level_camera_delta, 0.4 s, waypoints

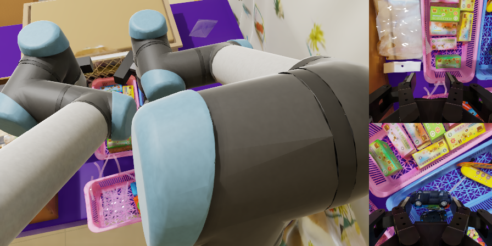R -80 725 503, -2 100 -3, 34 3 94, 63. L -232 676 423, 4 100 1, 98 -5 18, 48. Camera 806, 0 84 54, 100 0 0

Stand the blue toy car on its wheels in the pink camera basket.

R503490501487545506485 L520496514504499484500
